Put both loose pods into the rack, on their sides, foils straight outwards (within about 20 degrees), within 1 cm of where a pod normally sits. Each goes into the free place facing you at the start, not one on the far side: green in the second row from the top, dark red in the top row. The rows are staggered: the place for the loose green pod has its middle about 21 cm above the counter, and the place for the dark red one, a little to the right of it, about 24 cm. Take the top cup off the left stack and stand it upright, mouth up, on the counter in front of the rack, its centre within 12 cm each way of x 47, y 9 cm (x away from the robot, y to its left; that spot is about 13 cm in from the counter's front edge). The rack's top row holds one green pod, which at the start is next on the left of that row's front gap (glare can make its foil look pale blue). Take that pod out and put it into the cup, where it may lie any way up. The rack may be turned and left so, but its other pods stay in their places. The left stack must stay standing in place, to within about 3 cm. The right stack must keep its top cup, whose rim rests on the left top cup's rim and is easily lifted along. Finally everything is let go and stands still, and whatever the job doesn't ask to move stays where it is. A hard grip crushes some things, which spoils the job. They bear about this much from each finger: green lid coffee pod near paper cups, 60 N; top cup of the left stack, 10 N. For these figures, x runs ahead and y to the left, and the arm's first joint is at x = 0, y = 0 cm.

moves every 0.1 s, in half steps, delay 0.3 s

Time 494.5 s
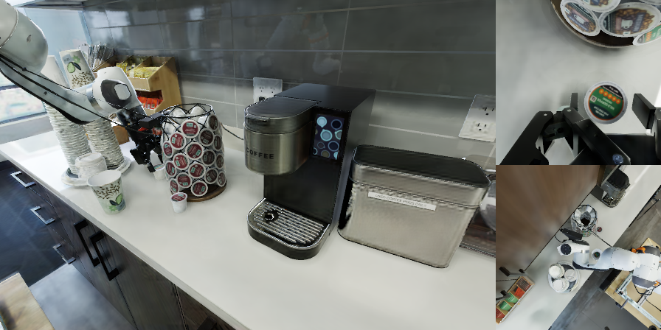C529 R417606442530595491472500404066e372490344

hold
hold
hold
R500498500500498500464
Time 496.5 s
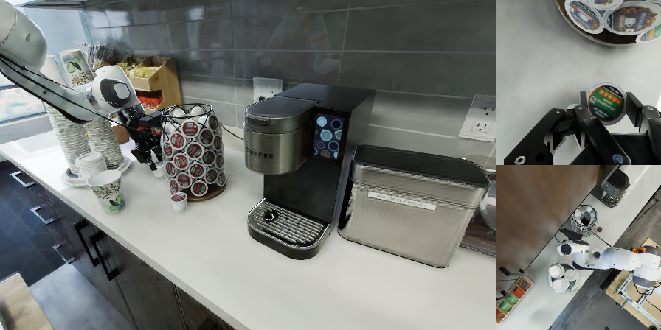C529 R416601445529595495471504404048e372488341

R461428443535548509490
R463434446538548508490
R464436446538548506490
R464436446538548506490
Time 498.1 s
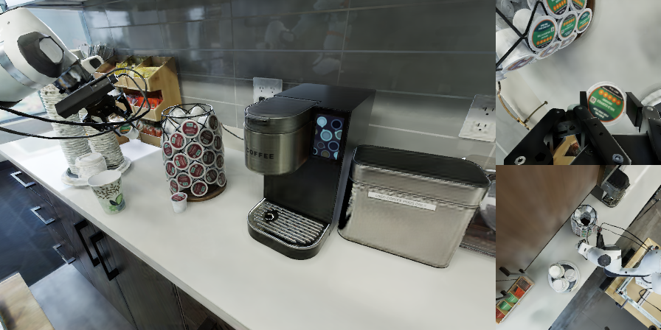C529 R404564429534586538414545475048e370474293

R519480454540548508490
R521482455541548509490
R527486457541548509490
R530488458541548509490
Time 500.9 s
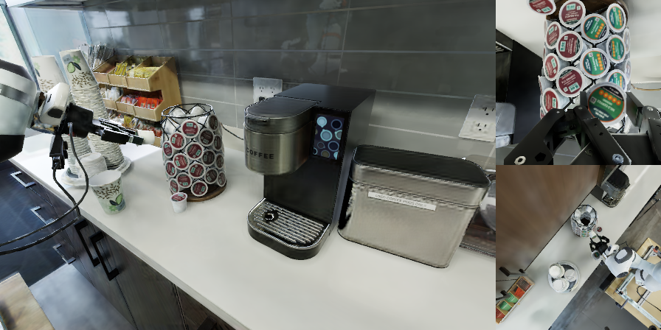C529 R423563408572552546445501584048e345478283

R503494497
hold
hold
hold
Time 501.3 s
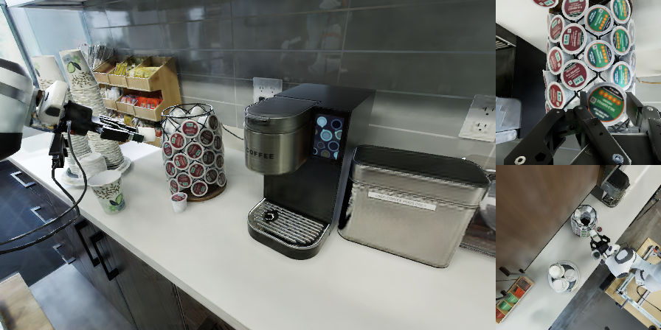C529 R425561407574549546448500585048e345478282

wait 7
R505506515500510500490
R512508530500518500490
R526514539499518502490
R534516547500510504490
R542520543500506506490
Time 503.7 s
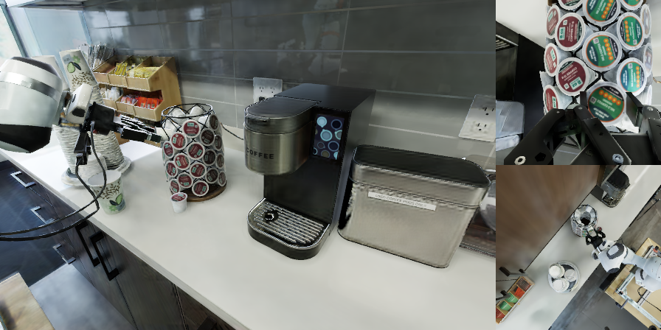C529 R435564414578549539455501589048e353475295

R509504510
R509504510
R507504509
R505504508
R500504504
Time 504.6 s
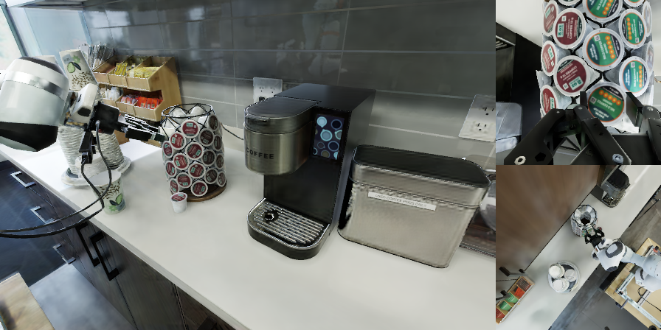C529 R436564416578549539455500589048e355475296

R501502498500500500514
R501502498500500500508
R501502498500500500508
hold
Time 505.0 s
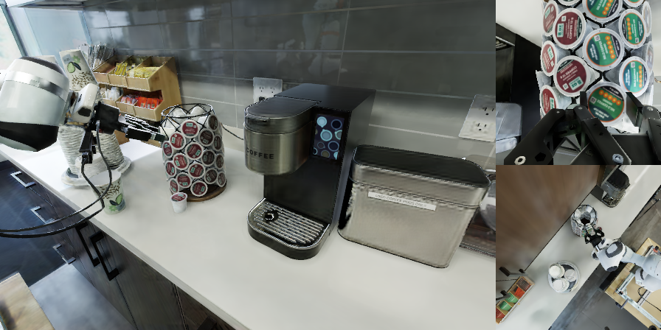C529 R436564416578549539455500589048e356475296

R496494500
R495492502
R495492502
R496492500
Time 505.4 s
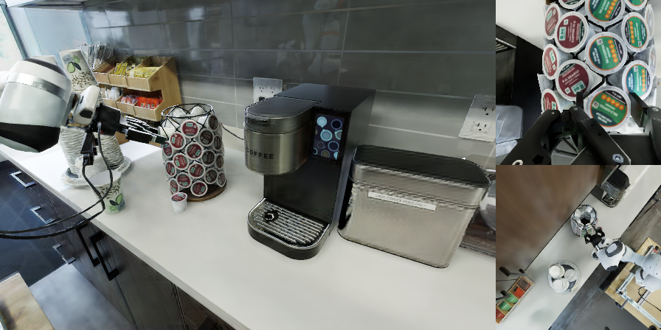C529 R437566415578550539456500590055e356474297

R496492500
R496494499
R498494499
R477482481497494501500
R456468464495490502500
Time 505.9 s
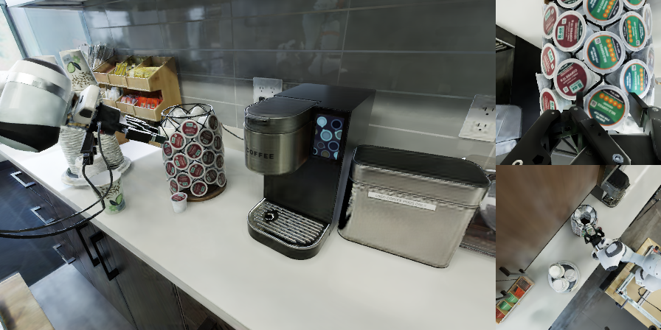C529 R437565416578550539455500589055e356474297

R446466455492488505500
R464474442483478511500
R485488437475470514500
R509502435472462519500
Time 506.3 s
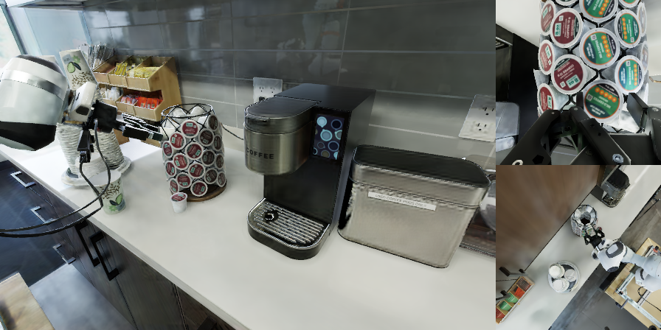C529 R434563416577550541453500588055e355475294

R520514439469458520500
R521524448468454522500
R519530454468452522500
R516540457471452521511
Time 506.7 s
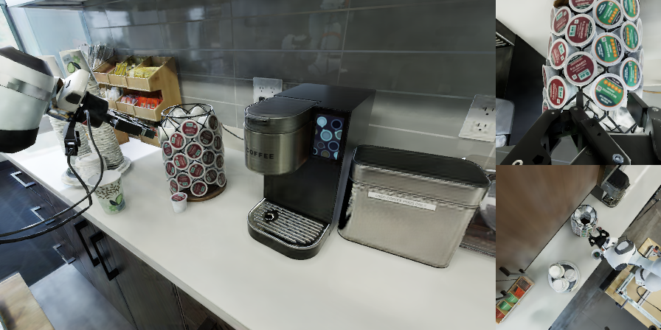C529 R432560409567559545442505581055e352476284

R515548459471450521511
R515558459471450521509
R516566457470450523500
R517576455468452522500
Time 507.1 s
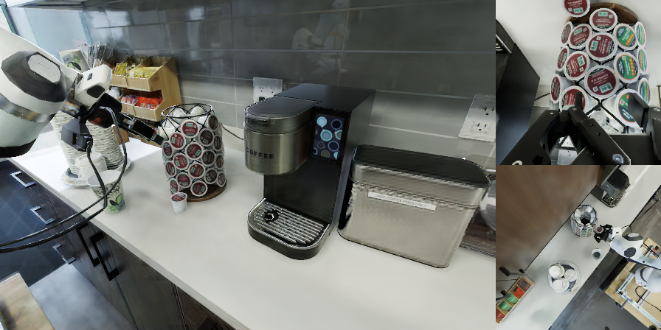C529 R438564401549574547423510564066e363477275

R517580455468450522500
R519576460471454521500
R521568467476458519500
R518556475479464516500
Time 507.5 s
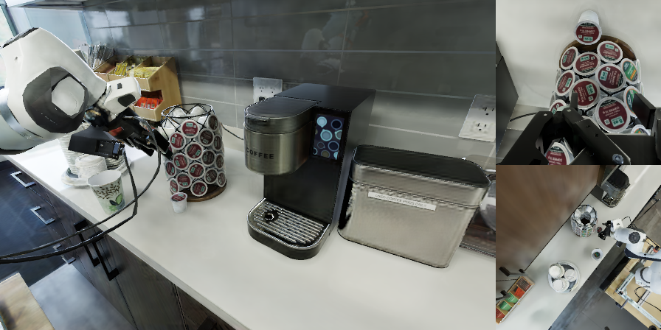C529 R441573396532583545412509546066e375479270

R513536483485474512500
R511528487488478510500
R512524490490482509500
R515524488490482509500
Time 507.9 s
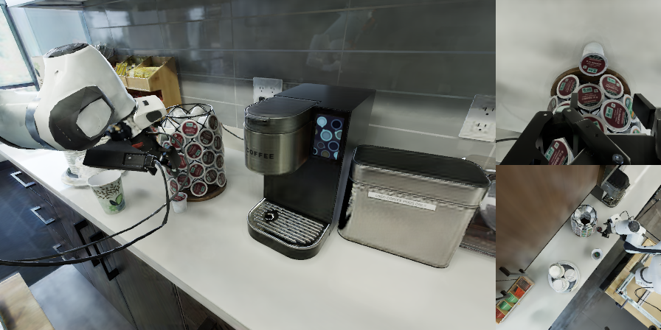C529 R443584391517591539404506528066e386481269

R515522488491484507500
R517518489491486507500
R516516491491488507500
R516516491493488508500
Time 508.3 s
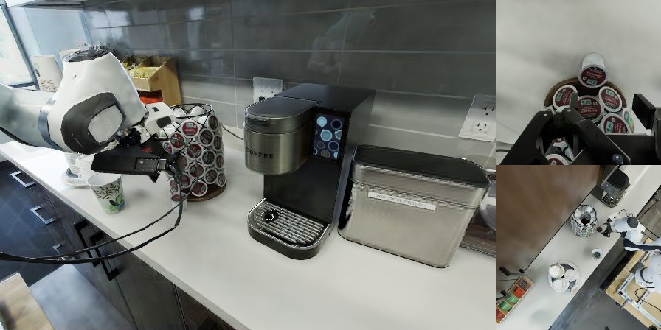C529 R444588389511593535402504520066e390482269

R516518491493488506500
R515514493494490504500
R512508496494492504500
R511504498497494503500
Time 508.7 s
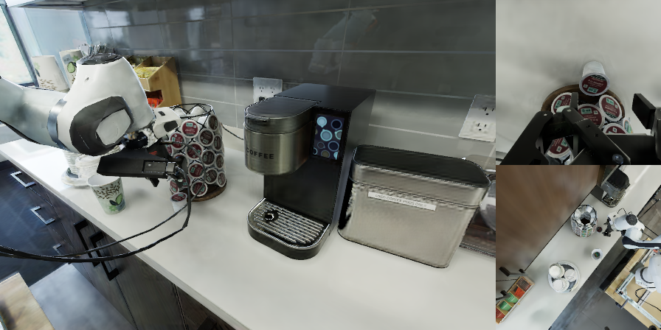C529 R445591388507594533401502515066e393483270

R513502499
R513502499
R513502499
R511500498
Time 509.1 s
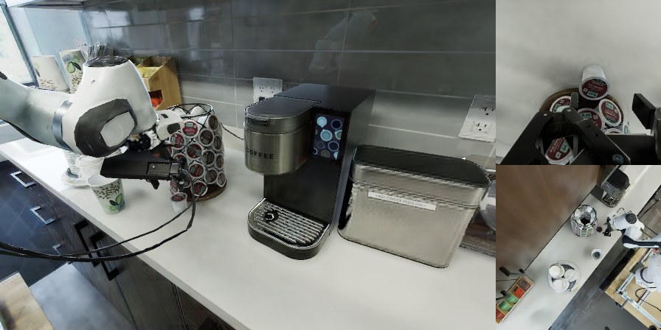C529 R445592387505595532401501512066e394483270

R509500499
R504500500
hold
hold
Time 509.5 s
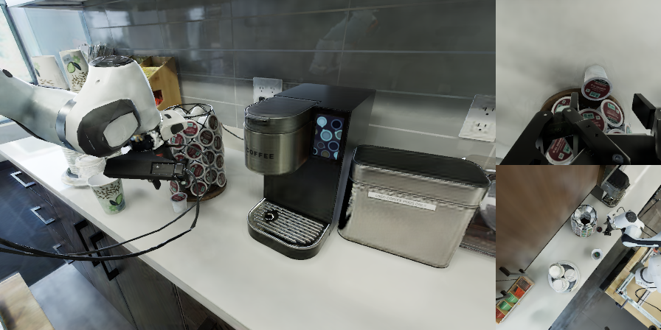C529 R446592387504595531401500511066e395483271

hold
hold
hold
R500524513
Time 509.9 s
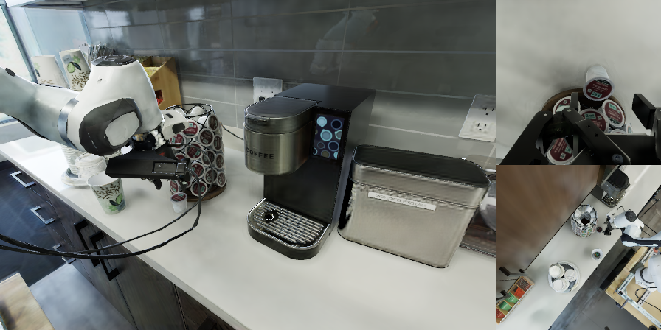C529 R447592387504595531401500511066e395483272

R501544522
R502554530
R505554534
R510542529
R513532524
R515526518502502494500
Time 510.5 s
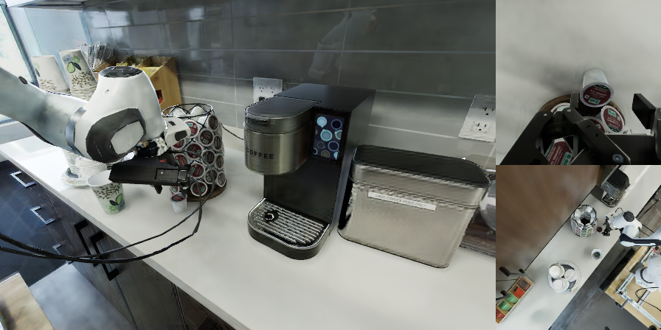C529 R445598389501595531401498510066e397483276

R512522515
R510520514
R508518514
R508514514
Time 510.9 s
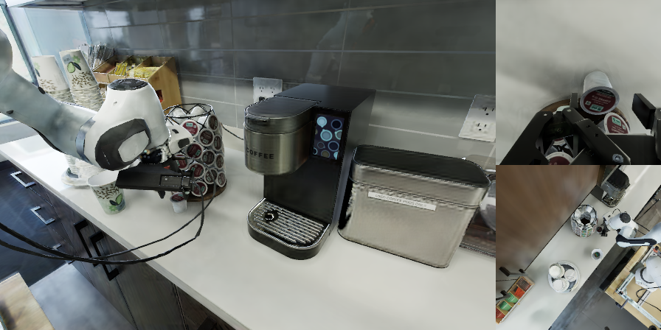C529 R446603392502596529401499511066e399482283

R507512511
R507510511
R507506511
R505502508
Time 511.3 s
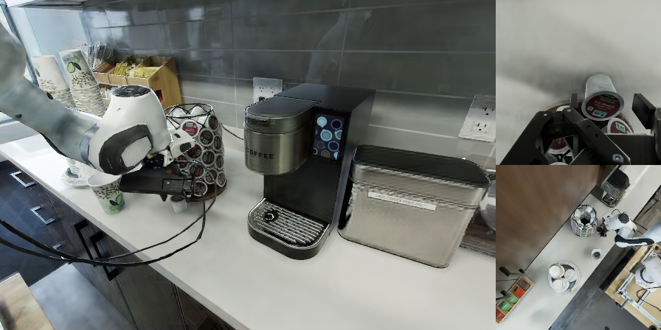C529 R446606393502596529401499511066e400482287

R505500508
R506498507
R506498507
R504496508
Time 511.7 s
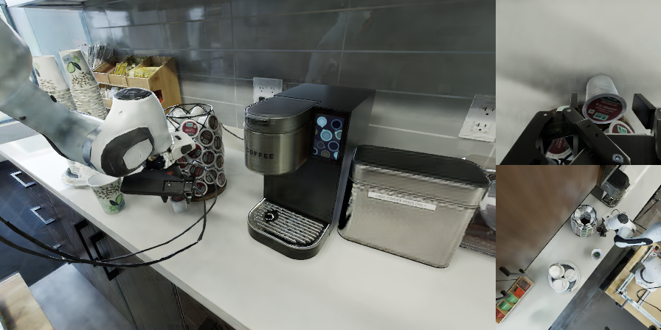C529 R446608393502596529401499511066e401482288

R502498505
hold
hold
R496504499
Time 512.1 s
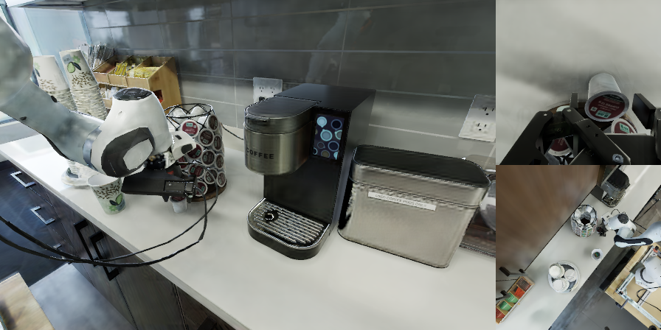C529 R447607394503595531401500511066e401482289

R494504498
R496504499
hold
hold
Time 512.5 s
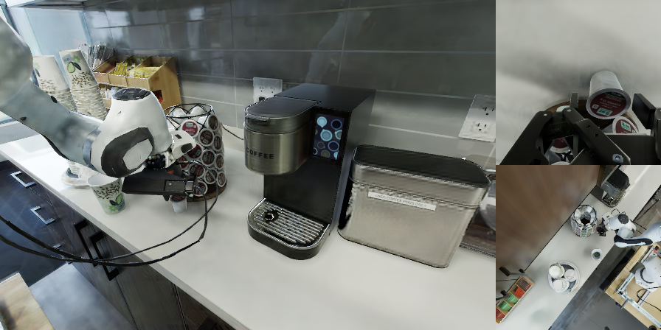C529 R447607394504595531401501511066e401482289

hold
hold
R500498500500500500464
R500498500500500500464
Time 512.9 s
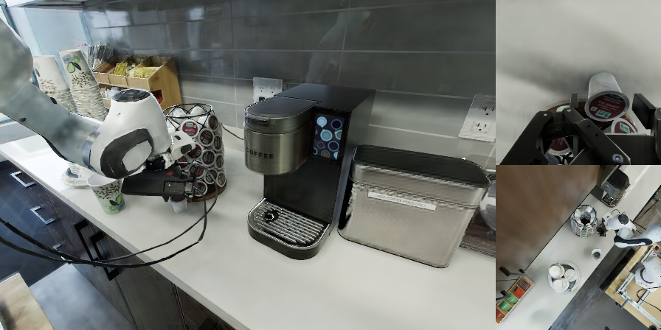C529 R447608394504595531401500511066e401482289

R500498500500500500466
R500498500500500500475
R500498500500500500483
R500498500500500500483
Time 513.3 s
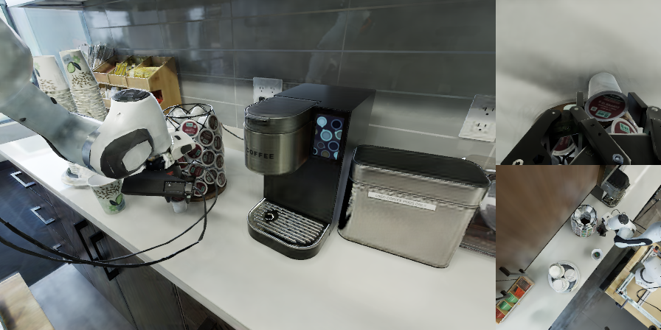C529 R447608394504595531401500511051e401482289

R500500500500500500483
R500498500
R500498500
R500500500
R500498500
R496460488498494495490
R493420474495488490490
R488412468492476482490
R487420467489468477490
R481438470488462474490
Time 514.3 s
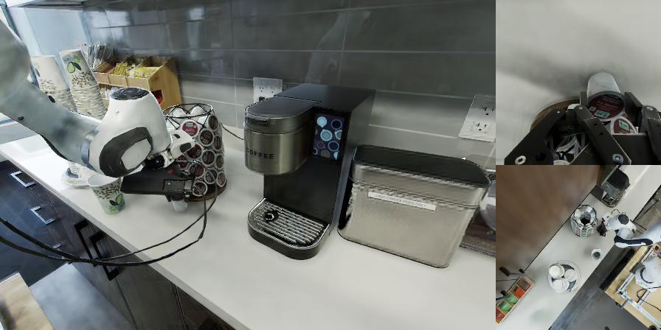C529 R447605394505595531400502510047e399481288

R476452472487460472490
R476460474486456469490
R476464474486456469490
R477466475484456468490
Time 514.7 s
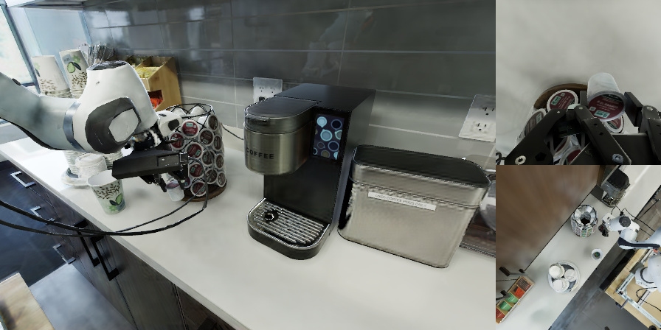C529 R446594391513595527401515494047e393480279

R480466473484456468490
R482466474485456467490
R482466474485456467490
R484466475485456467490
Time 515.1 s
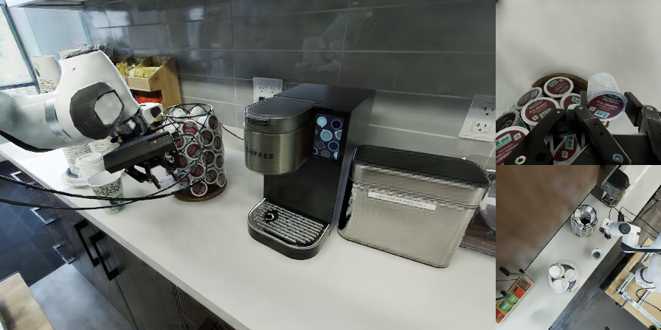C529 R443589390523594524409530471047e390481274

R484466475485456467490
R486464475485456465490
R487464476485458465490
R489464479485458465490
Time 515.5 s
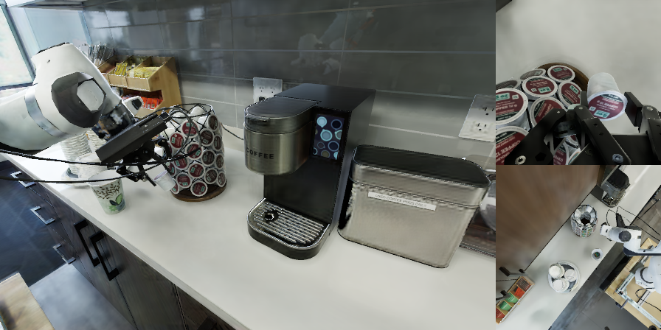C529 R440585389534591524424541450047e388482269

R491462479485458465490
R492462482485458465490
R492462482486458463490
R493462485484458462490
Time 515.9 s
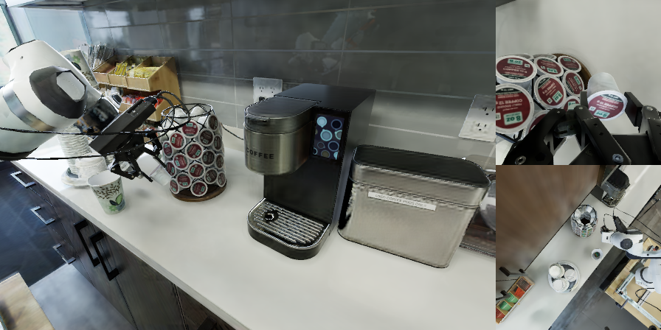C529 R438580389543586527445548432047e386483264

R493462485484458462490
R494462487486458463490
R495462490486458463490
R497462490486458463490
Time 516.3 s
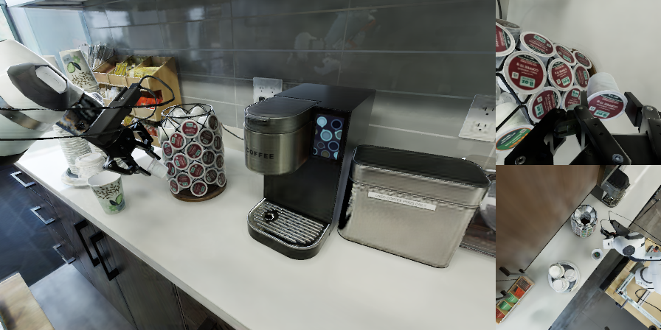C529 R437575389551580531471550419047e385485259

R498462495486458463490
R497462497488458464490
R496462500488456464490
R494462504488456464490
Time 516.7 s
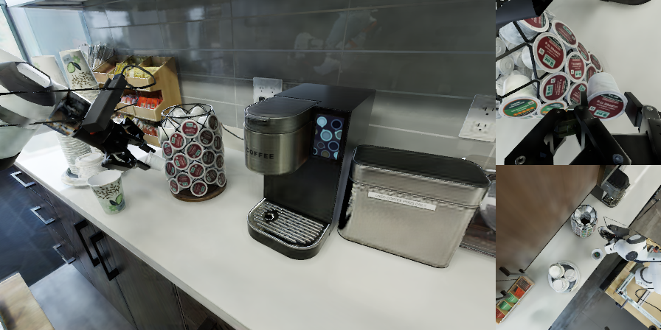C529 R435571390557573538499547411047e384487255

R493462506490456464490
R493462508490456464490
R495462509490456464490
R495464509488456464490
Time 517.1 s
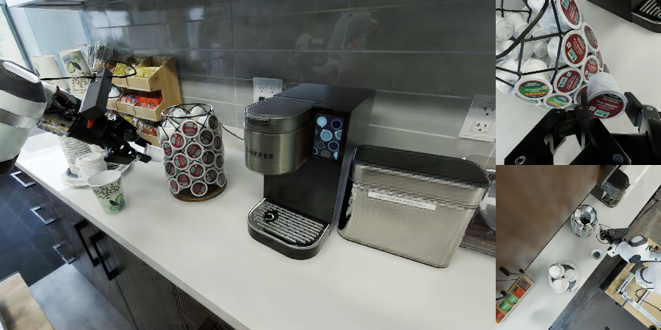C529 R435565392561565546529536411047e383489251

R495466507487456465490
R495466507489456466490
R497468508489456466490
R497466508489456466490
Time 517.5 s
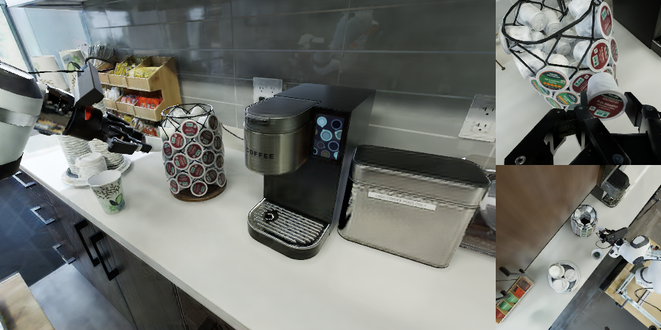C529 R434560394560557556554522419047e382491249

R498464510489456466490
R502472507492468476490
R506480502497482486490
R507488498500490494490
